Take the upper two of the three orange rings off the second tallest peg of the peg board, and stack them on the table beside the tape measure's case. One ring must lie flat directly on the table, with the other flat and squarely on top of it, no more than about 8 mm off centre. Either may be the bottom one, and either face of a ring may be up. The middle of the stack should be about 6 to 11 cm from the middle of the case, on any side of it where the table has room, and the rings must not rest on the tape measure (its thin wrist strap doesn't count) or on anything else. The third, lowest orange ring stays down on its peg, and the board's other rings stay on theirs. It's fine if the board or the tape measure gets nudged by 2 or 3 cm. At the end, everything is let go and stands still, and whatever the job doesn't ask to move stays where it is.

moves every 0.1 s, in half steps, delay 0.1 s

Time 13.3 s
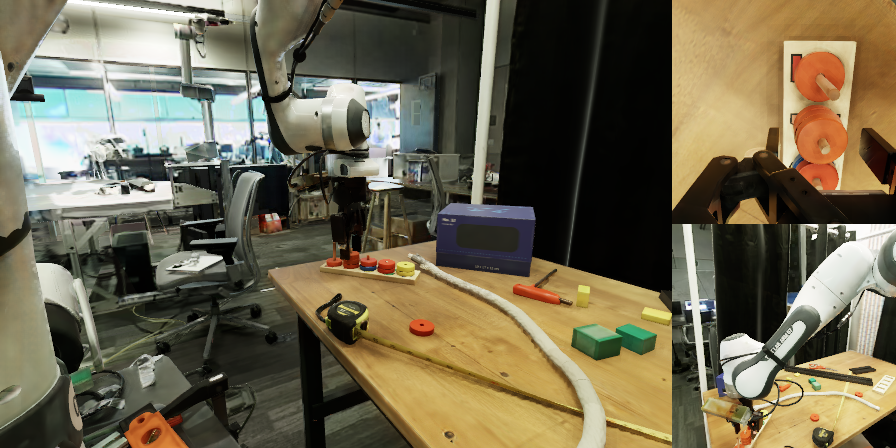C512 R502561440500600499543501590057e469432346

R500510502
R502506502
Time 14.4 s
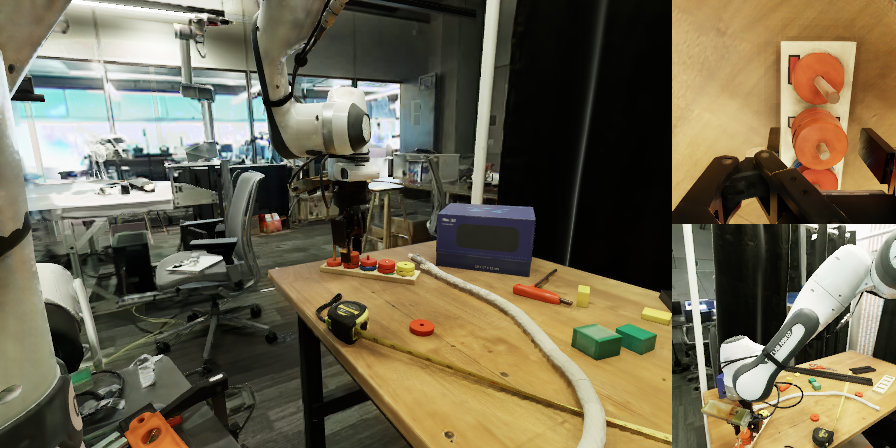C512 R502562440500600500544500590051e470433346

R498500496500500500460
R498500496500500500462
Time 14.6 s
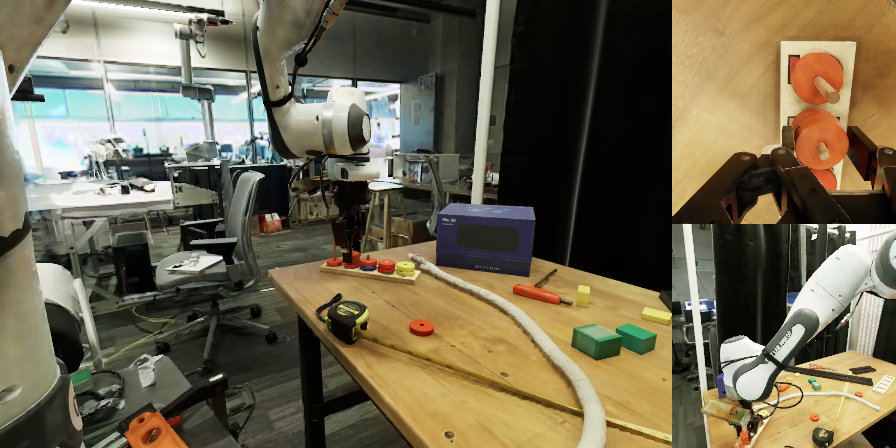C512 R502562440500600500544500590037e470433346

R498500496500500500464
R498500496500500500464
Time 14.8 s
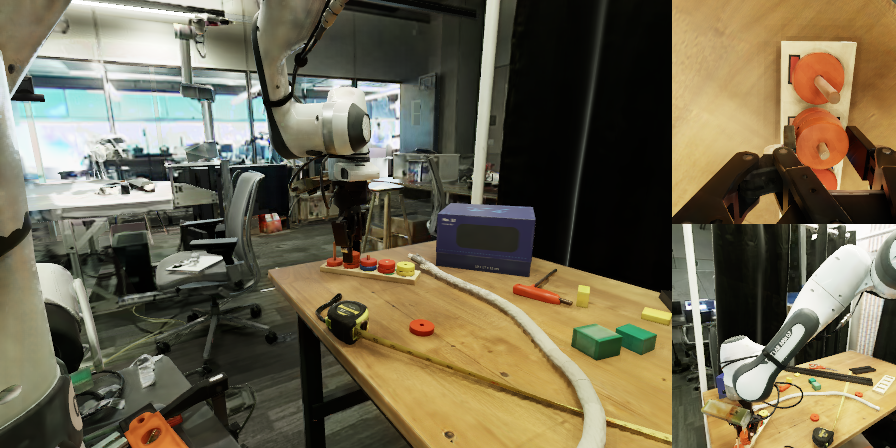C512 R502562440500600500544500590036e470433346

R498500496500500500464
R498500496
R498500496
R498500496
R498500496
R498490496
R498478496
R498458496
R498438496
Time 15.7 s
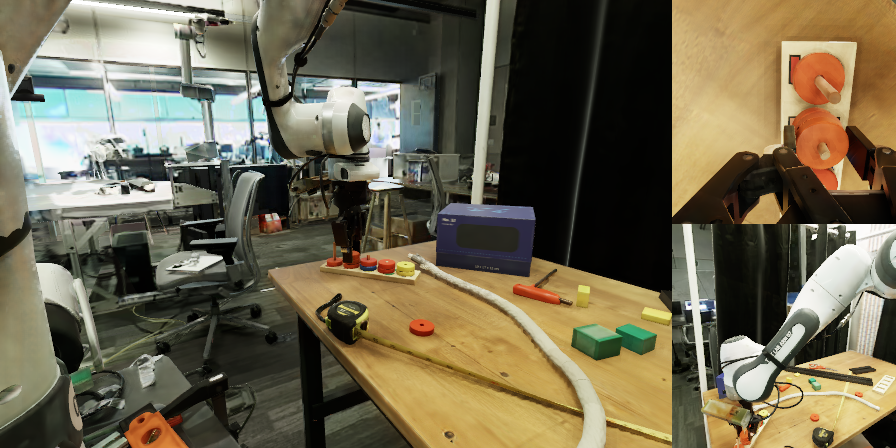C512 R502562440500600501544499590036e470433346

R497414486498504500490
R494400472498506502490
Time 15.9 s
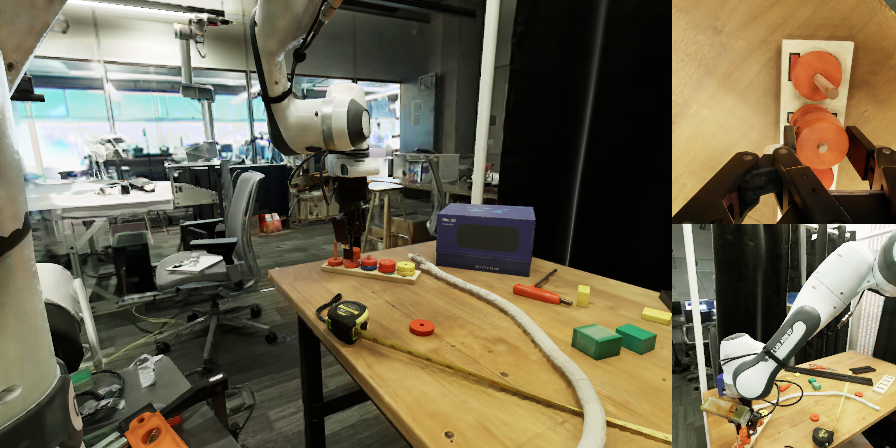C512 R503559441501600501544498590036e469431345

R490414442496512504490
R489434415496516504490
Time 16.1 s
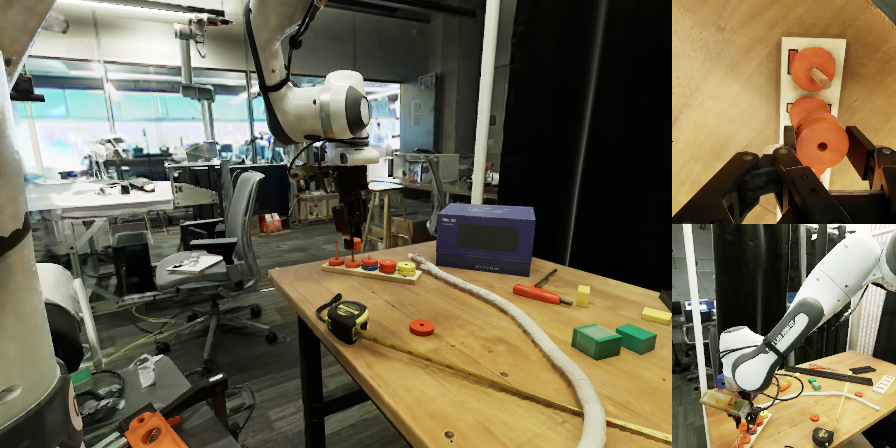C512 R503553440502600502545497589036e467428343

R487458417496514506490
R486474407496516506490
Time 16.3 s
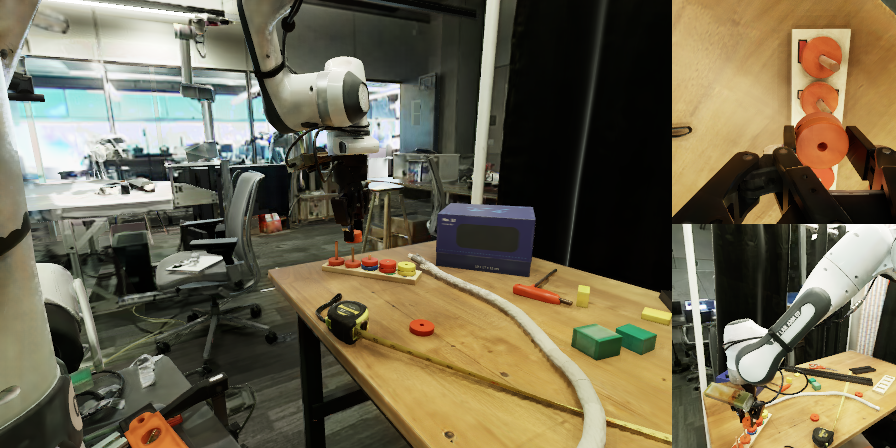C512 R504549435502600501548498588036e464425339

R486482405498516506490
R487484423500514504490
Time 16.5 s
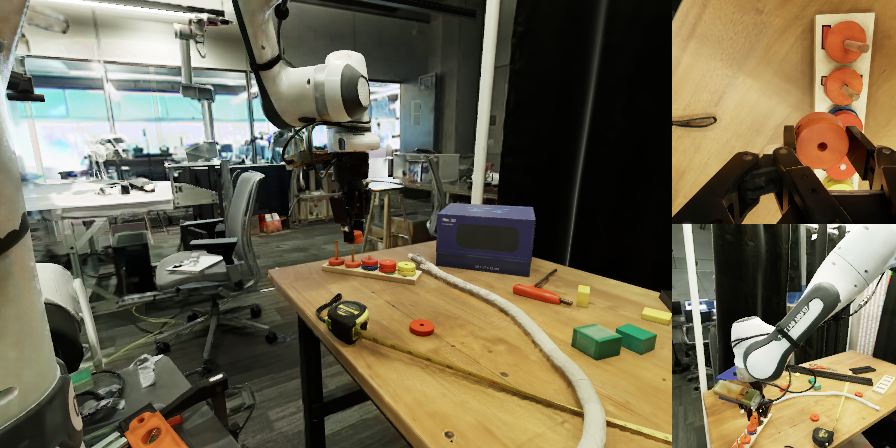C512 R503548429501600500551500586036e462422336

R491484418502516502490
R491482414502518502490
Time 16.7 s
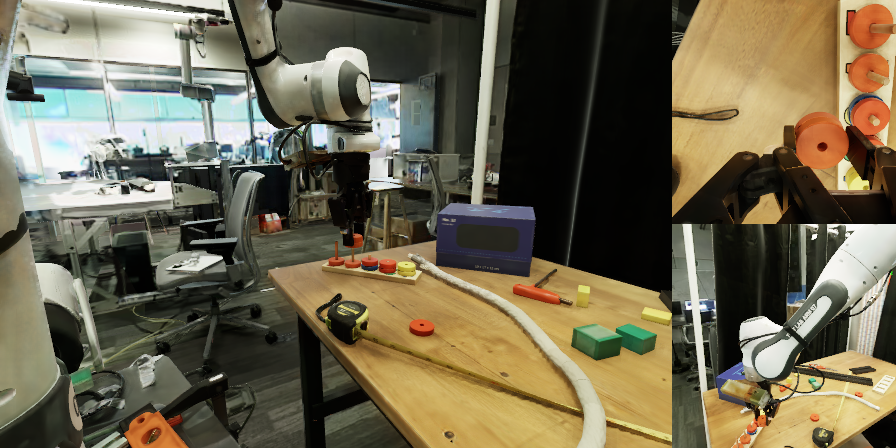C512 R503549423501600499554500584036e460420333

R492482426502514502490
R493482420502516502490
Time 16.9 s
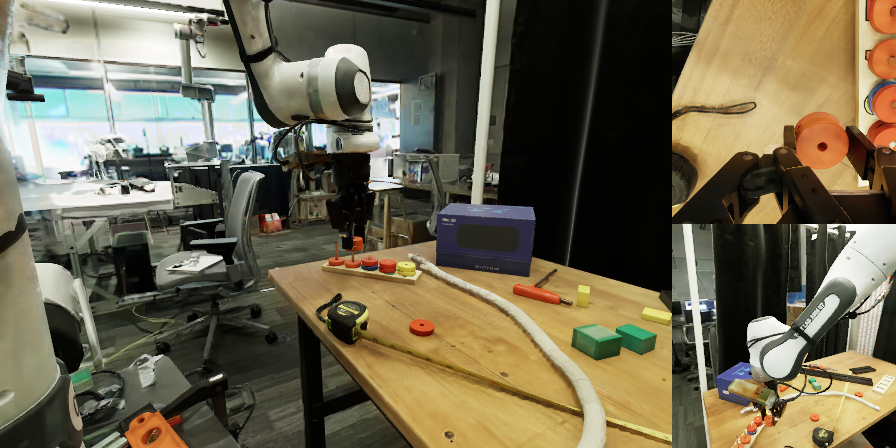C512 R503549417501600499557501582036e458418330

R493484414504516502490
R494484428504514502490
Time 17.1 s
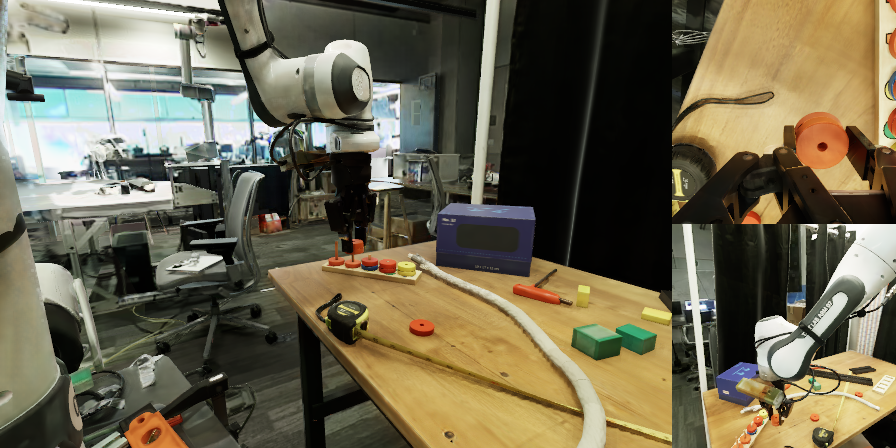C512 R502548412501600499560501580036e456416327

R496498426504514502490
R495510424504516502490
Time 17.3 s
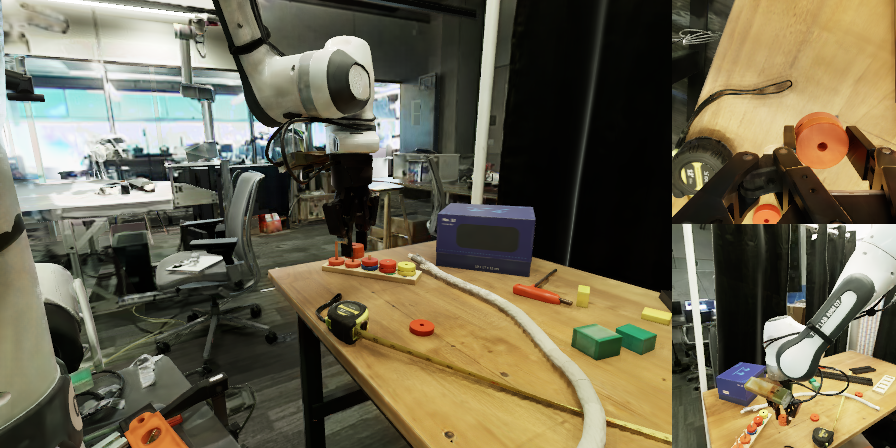C512 R502549406500600499564501577036e454414324

R494512440502512502490
R495532454502514502490
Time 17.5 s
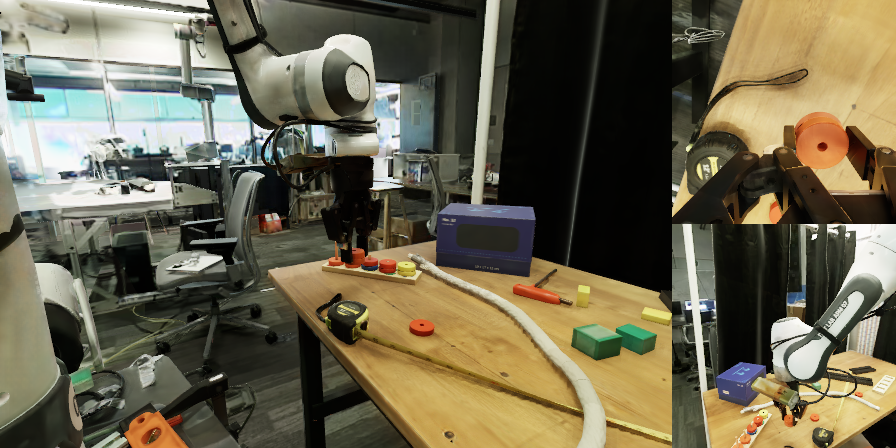C512 R502550400500600499566501575036e452413323

R496544470502514500490
R499546482504512500490
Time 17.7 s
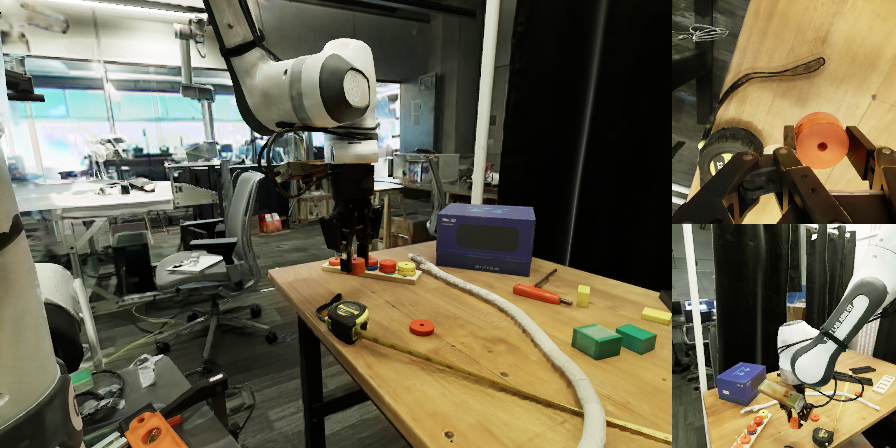C512 R502553397500600499569501573036e452413322

R502548492502508500490
R506546502
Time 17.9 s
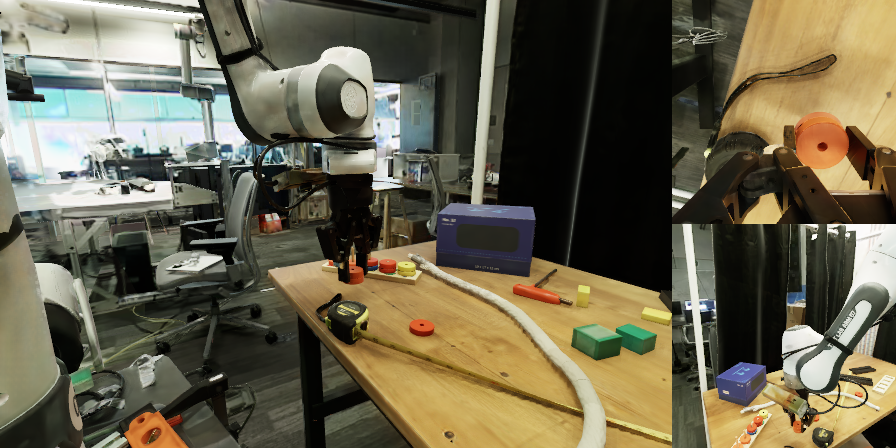C512 R501557394501600500571500570036e453413322

R506542508
R507532512
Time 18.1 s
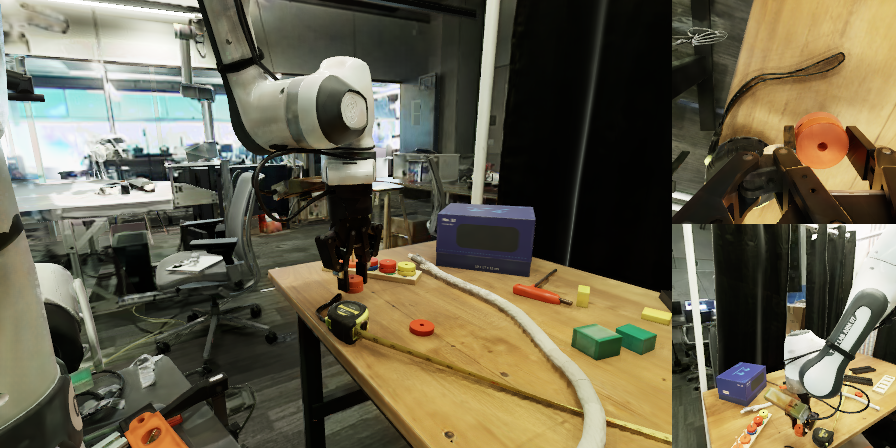C512 R501560394501600500572500570036e455414323

R507526512
R507522512
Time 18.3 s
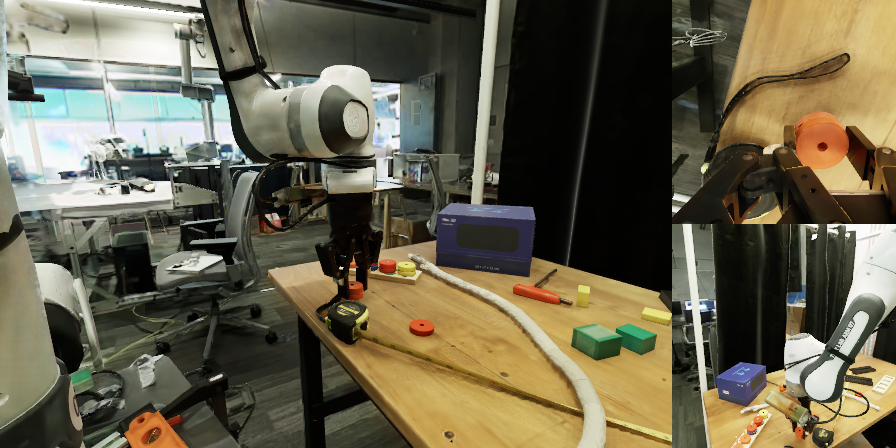C512 R501563393500600500572500569036e457415325

R509520513
R509516513
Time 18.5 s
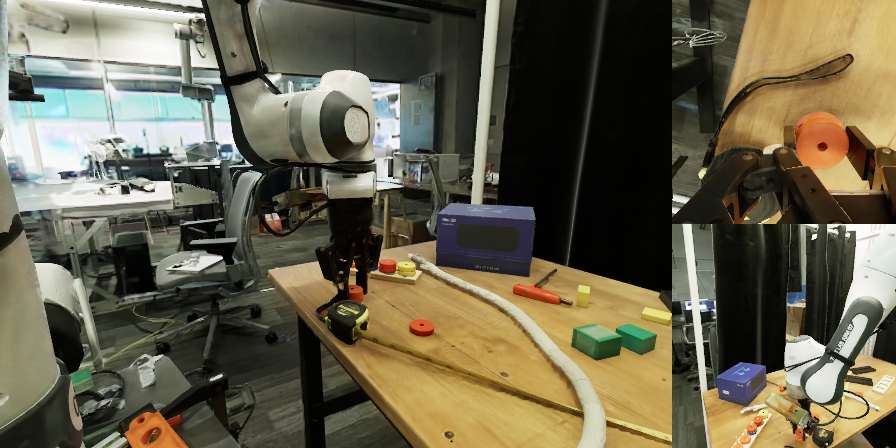C512 R501564393500600500572500569036e458416325

R507516514
R509516513
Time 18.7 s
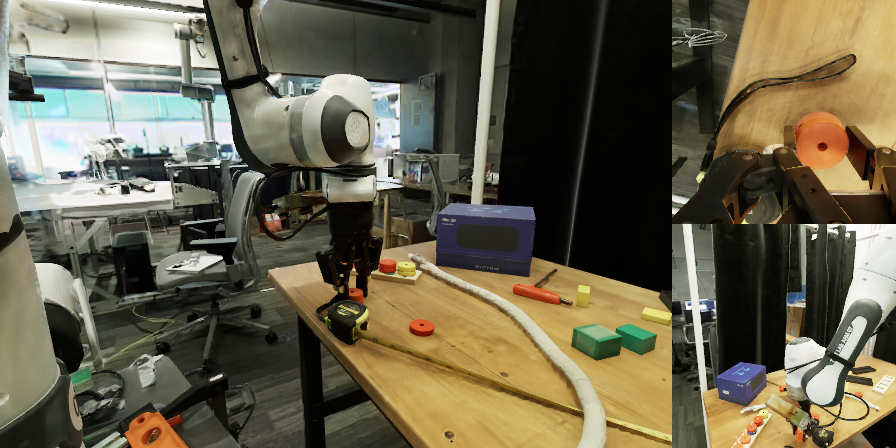C512 R501565393500600500572500569036e458416326

R509516513
R509514515
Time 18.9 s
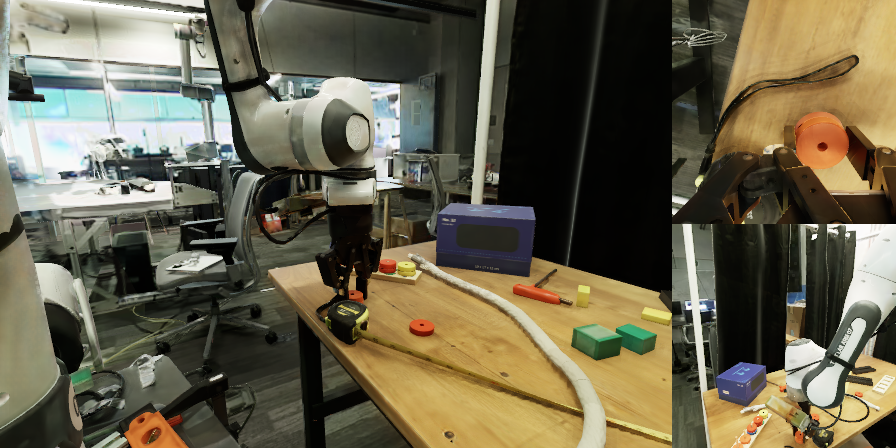C512 R500566393500600500572500569036e459417327

R509510515
R509506515
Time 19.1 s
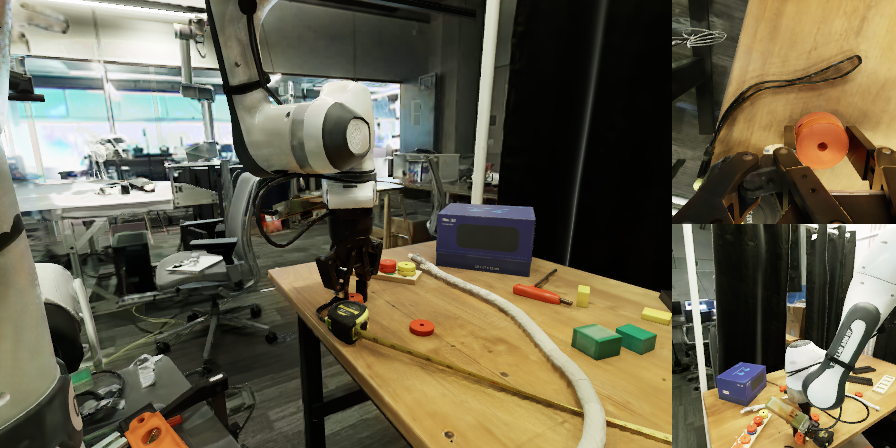C512 R500568393500600500572500569036e460417327

R509502515
R511500515
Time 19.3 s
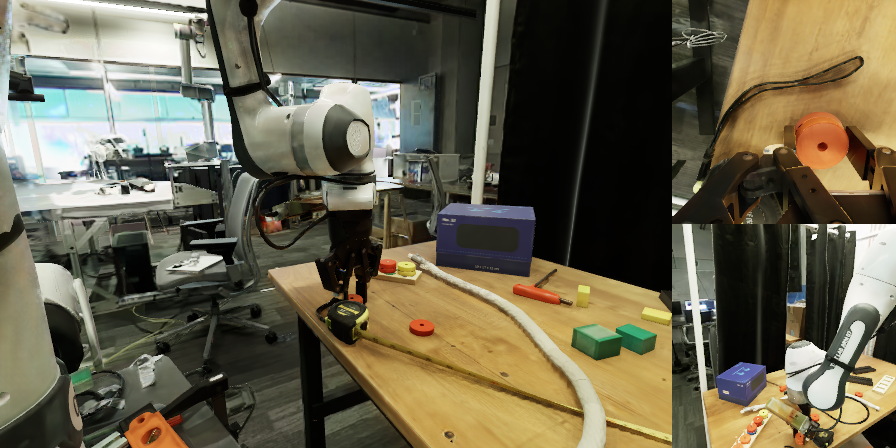C512 R500568393500600500572500569036e460417327

R509500515
R507502510
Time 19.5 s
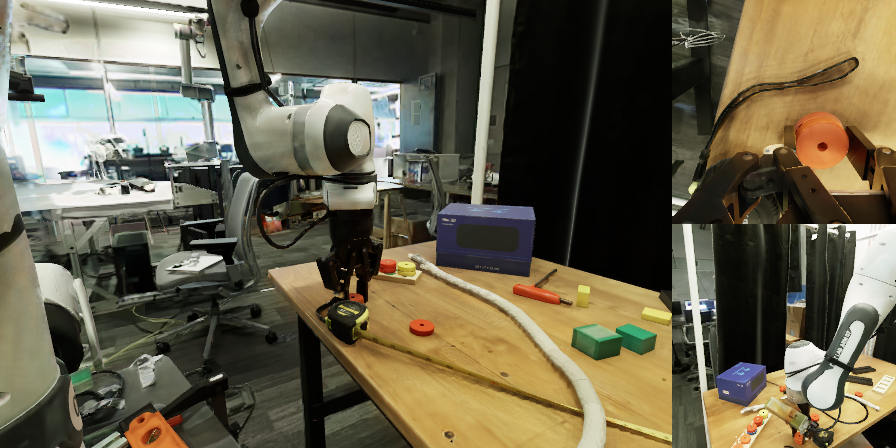C512 R501568394501600500572499569036e460417328

R502502504
R500502500
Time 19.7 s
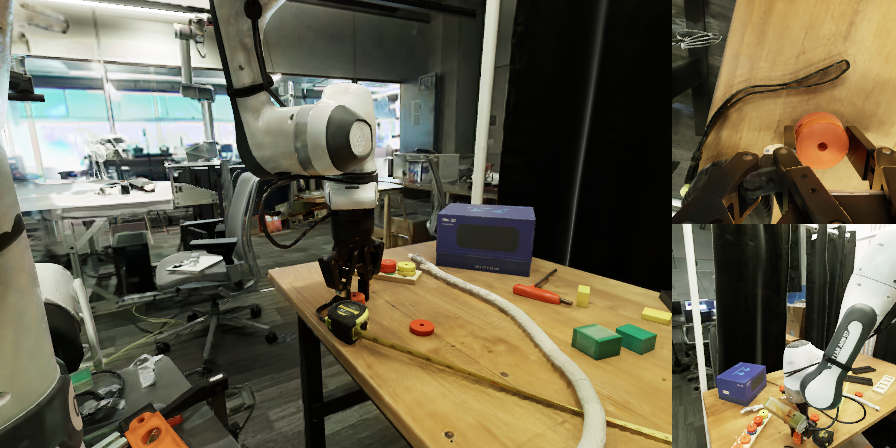C512 R502568395501600501572499569036e461418328

hold
hold
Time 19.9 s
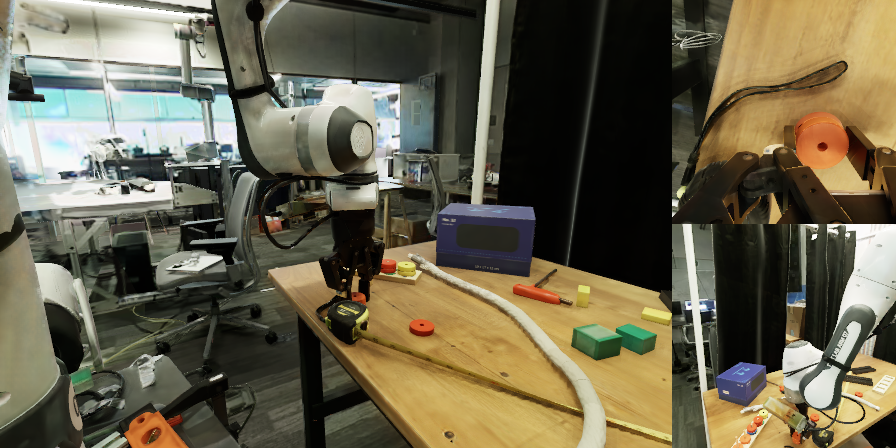C512 R502568395501600501572499570036e461418328

R498500496
R498500496
R498500496
R498500496
R498500496
hold
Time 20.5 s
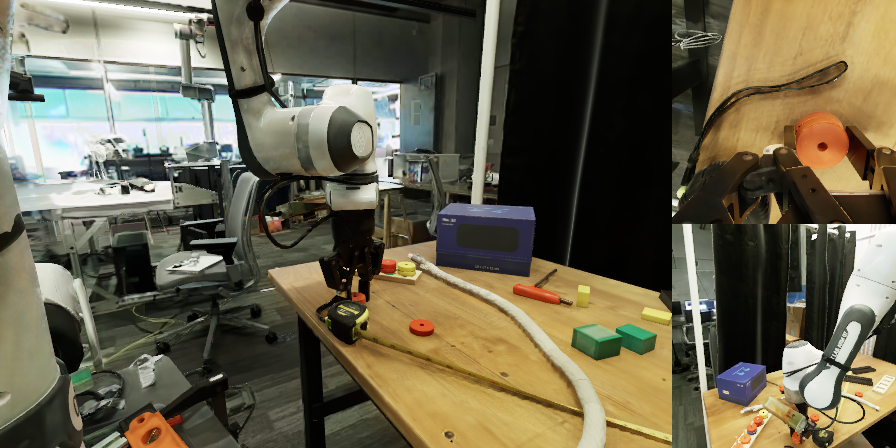C512 R502568395501600501572499570036e461418328

hold
R500498498500500500515
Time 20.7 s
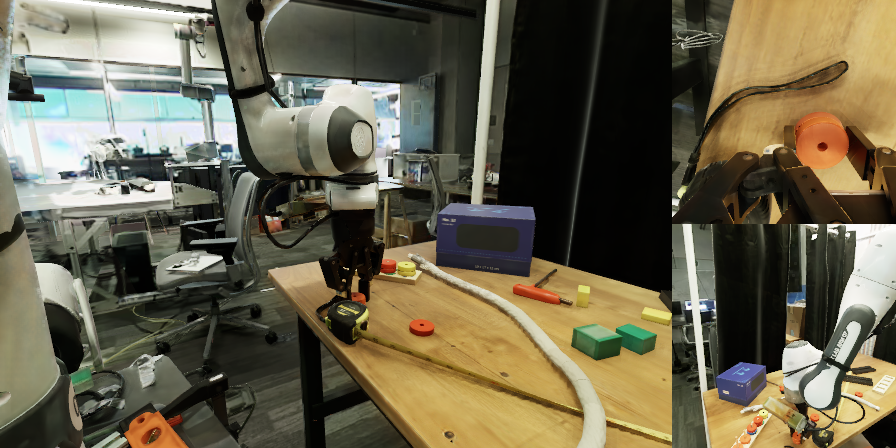C512 R502568395500600500572499570036e461418328

R500498498500500500515
R500498498500500500515
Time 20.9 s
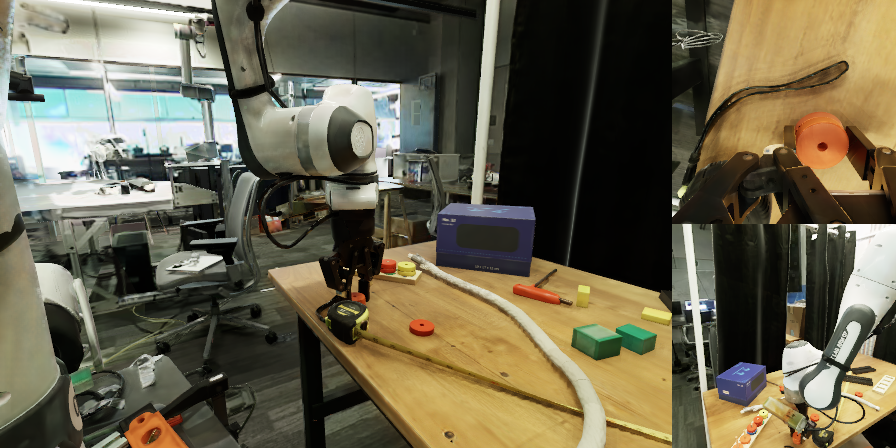C512 R502568395500600500572500570039e461418328

R500498498500500500510
R500484500
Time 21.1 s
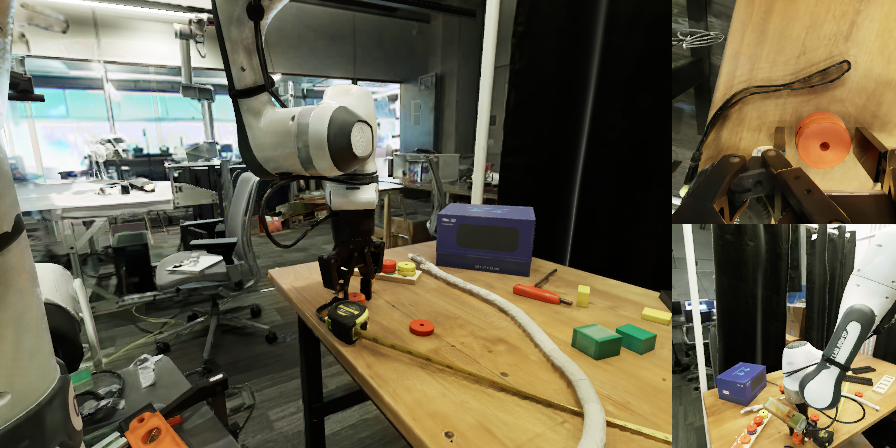C512 R501568395500600500572500569050e461418328

R500472500
R502444502
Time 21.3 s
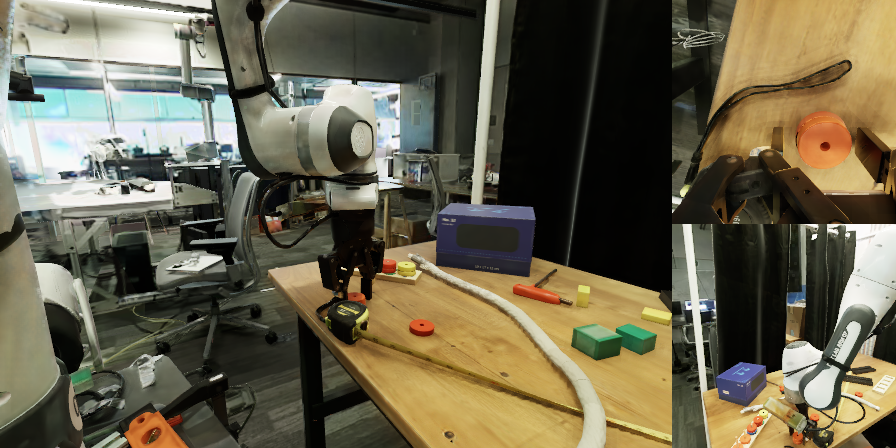C512 R501568395500600500572500569051e461418328

R500420502
R498388504502498500526
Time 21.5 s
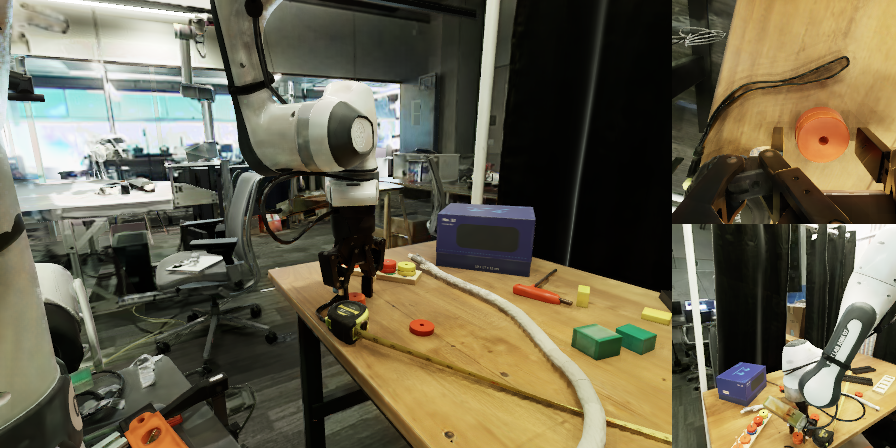C512 R502566395500600499572500569051e459417327

R496368502504498502526
R496374498504498502528
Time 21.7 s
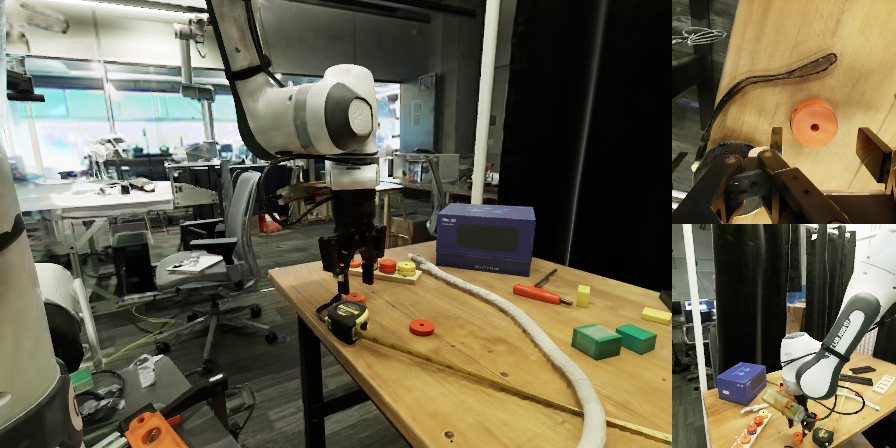C512 R502559395501600499573501569057e455415324

R496390496504496502520
R494428494504496502512
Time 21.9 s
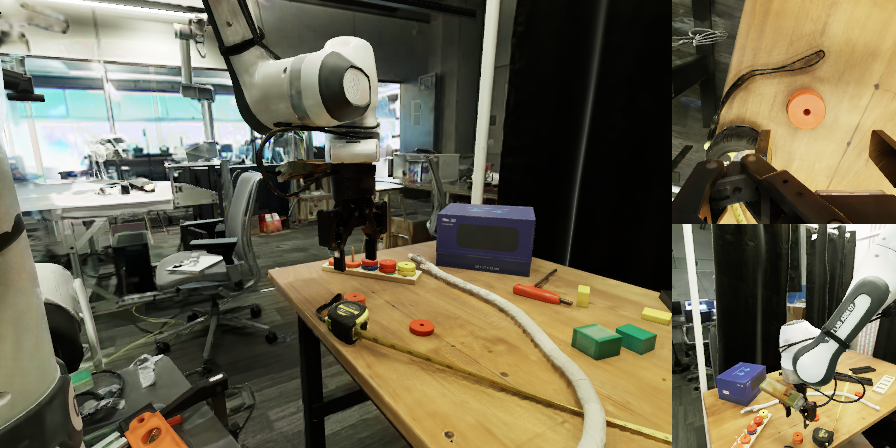C512 R502550396501600499573500569073e450412320

R494462496502496502505
R494484496
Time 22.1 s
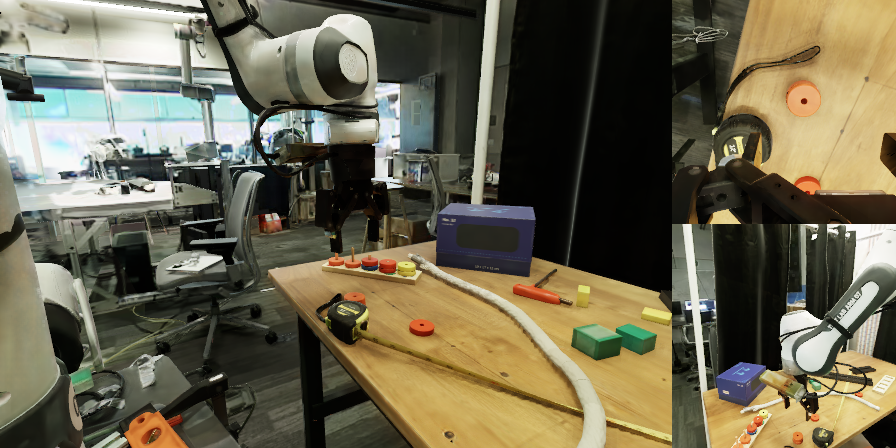C512 R502544395501600499572500569081e446411317

R494496498
R496498498
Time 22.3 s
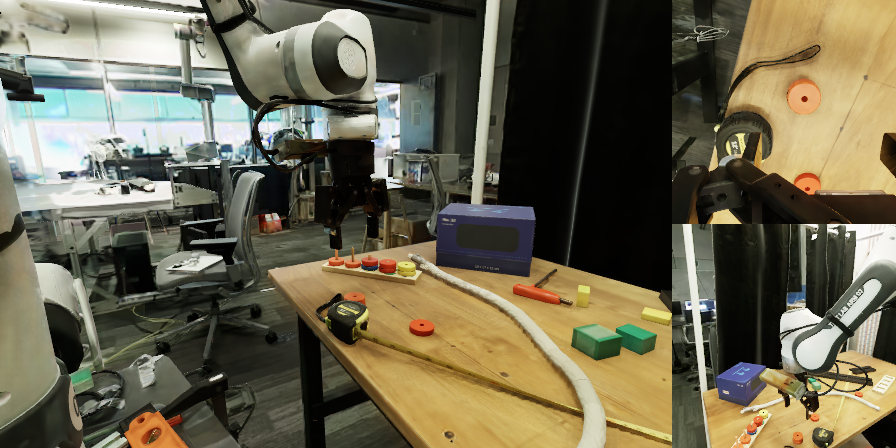C512 R502543395501600499572500569081e446411317

R496498500
R496498500
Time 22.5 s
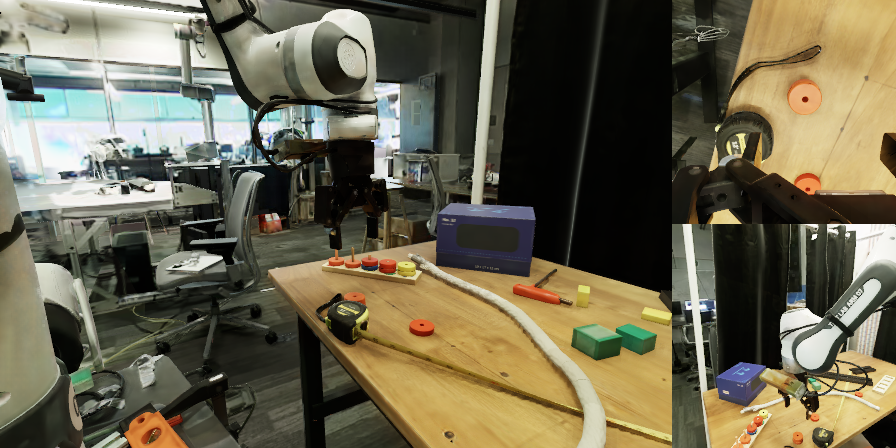C512 R502543395501600499572500569081e446411317

R498496498
R498496498
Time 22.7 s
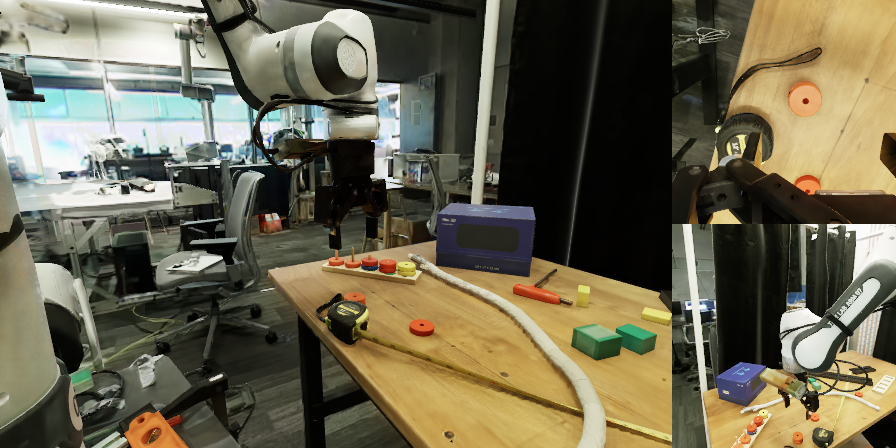C512 R502543395500600499572500570081e446411317

R498496498
hold
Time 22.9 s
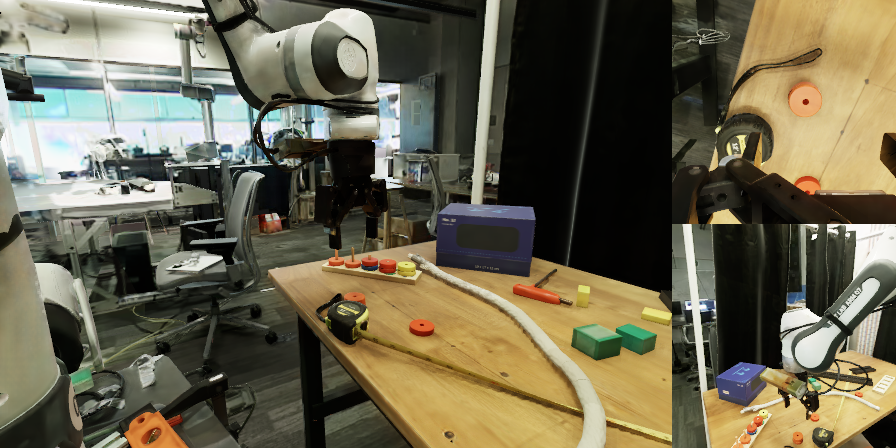C512 R502543395500600500571500570081e446411317

hold
hold
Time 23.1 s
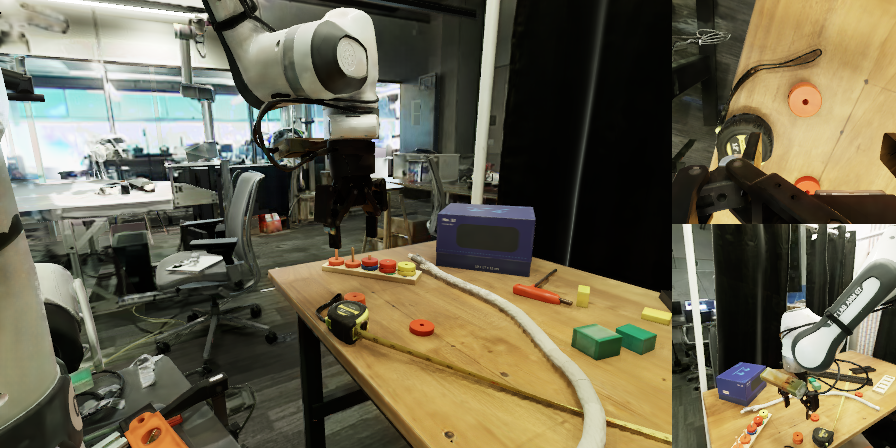C512 R502543395500600500571500570081e445410317

hold
hold
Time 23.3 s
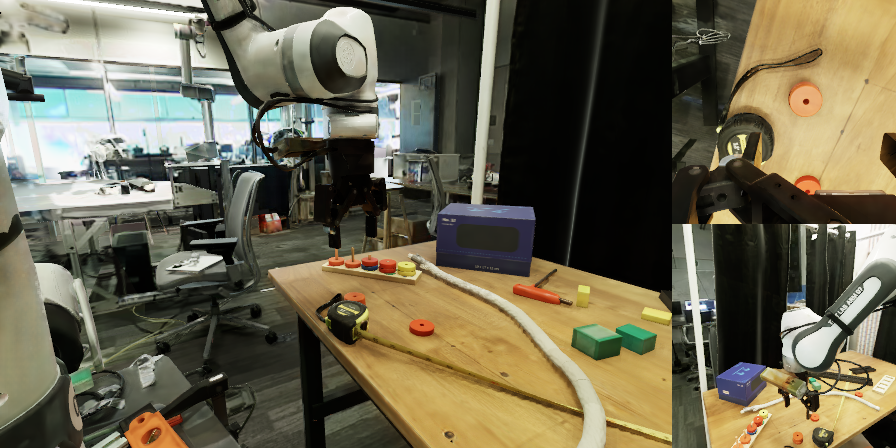C512 R502543395500600500571500570081e445410316

hold
hold
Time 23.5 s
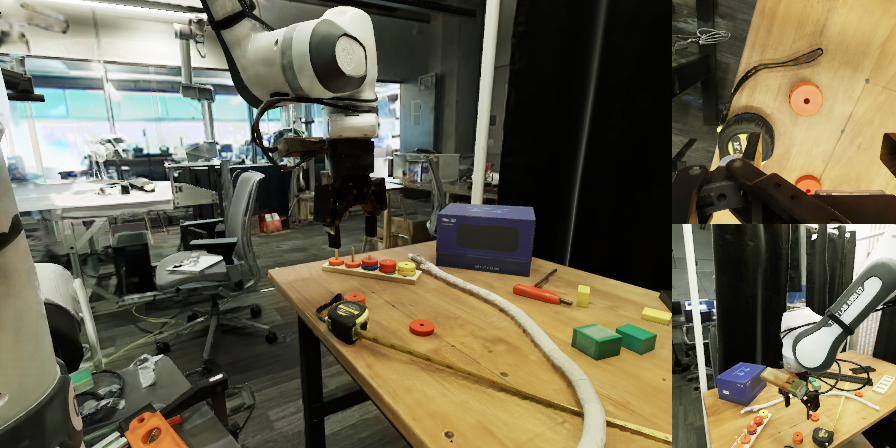C512 R501543395500600500571500570081e445410316

hold
hold
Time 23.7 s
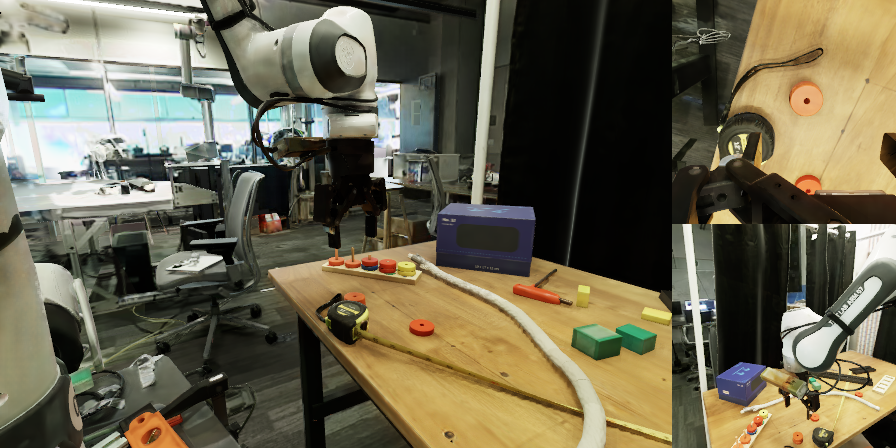C512 R501543395500600500571500570081e445410316

hold
hold
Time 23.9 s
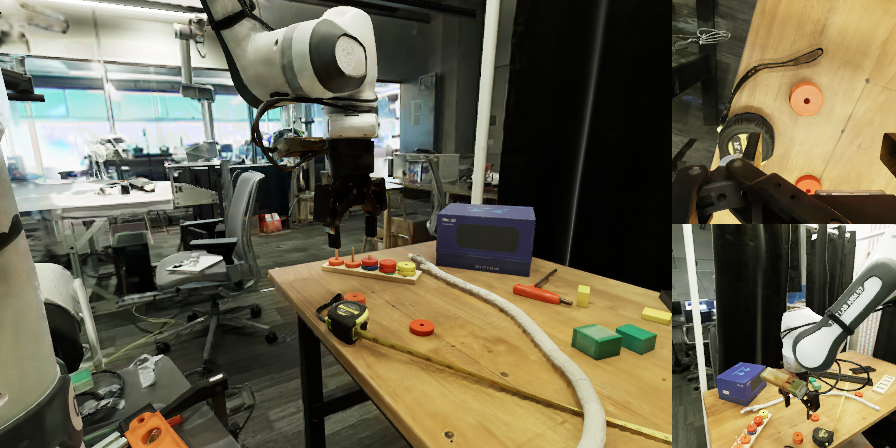C512 R501543395500600500571500570081e445410316

hold
hold
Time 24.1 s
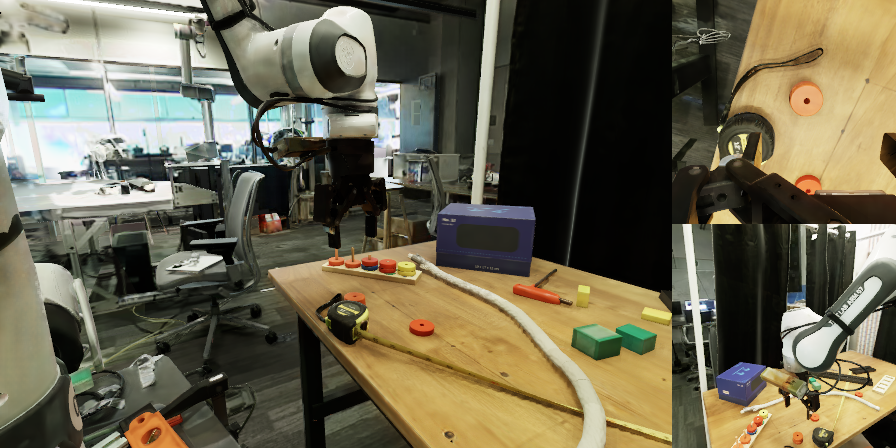C512 R501543395500600500571500570081e445410316

hold
hold
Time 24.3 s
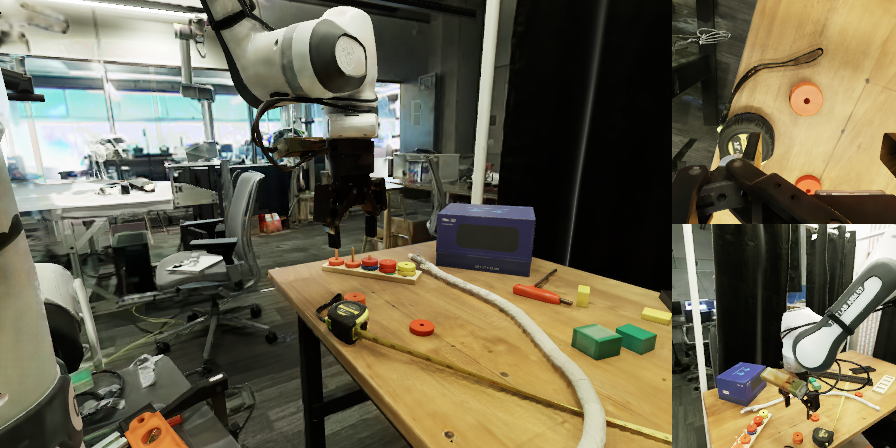C512 R501543395500600500571500570081e445410316

hold
hold
